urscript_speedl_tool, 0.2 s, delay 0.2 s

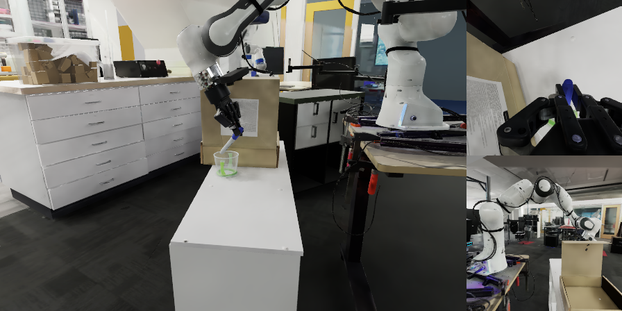R 17 216 922, 48 87 -5, -42 18 -89, 17. Camera 388, 0 31 95, 100 0 0

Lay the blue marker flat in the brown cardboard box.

speedl(in_tool([-0.002, -0.002, 0.002, -0.01, -0.01, 0.01]), a=5)
rq_move(255)
